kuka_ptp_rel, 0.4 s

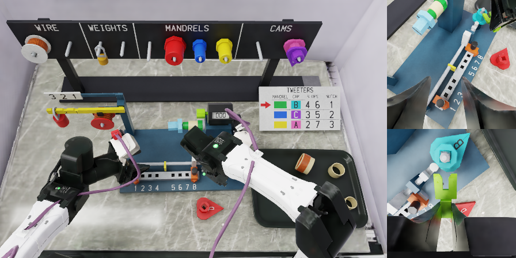R joints 44 103 81 -65 24 83, 268 -95 102, 31 -25 -91, -63 -77 0, 16. L joints -16 66 36 4 39 17, 290 117 169, 48 -80 -35, -86 -51 0, 50. Camera -24 5 951, 46 -3 -89, -2 -100 3

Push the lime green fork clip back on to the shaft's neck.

R: PTP_REL {A1 -1.79, A2 0.21, A3 -0.68, A4 1.79, A5 -1.49, A6 -2.48}
R: GRIP(0.0)
L: PTP_REL {A1 -0.23, A2 -0.17, A3 -0.13, A4 -0.03, A5 -0.51, A6 -0.15}
L: GRIP(49.7)
